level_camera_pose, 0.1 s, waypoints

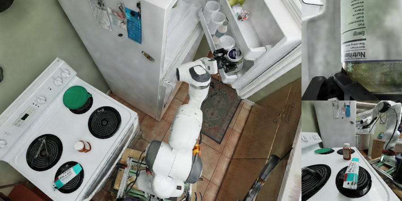R 462 719 524, 94 1 34, -34 8 94, 76. Camera 1159, 0 94 35, 100 0 0
R616680381594501534466508594076

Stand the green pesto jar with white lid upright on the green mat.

R614676378594499535465509593037
